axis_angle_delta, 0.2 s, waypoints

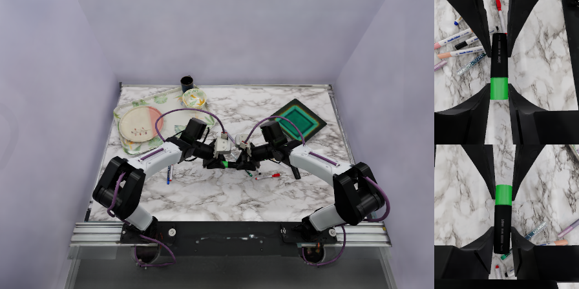R 243 -40 110, 0 85 -53, 100 -1 -2, 26. L 246 19 115, -5 -86 -51, -100 4 3, 26. Camera -160 54 966, 50 -1 -87, 0 -100 1

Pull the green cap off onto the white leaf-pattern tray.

right position: 0.1 -0.7 -0.6; rotation: -0.69 0.44 -0.58 2.8; gripper: 0.0
left position: 0.1 1.3 -0.5; rotation: 0.70 0.23 0.67 3.7; gripper: 0.0
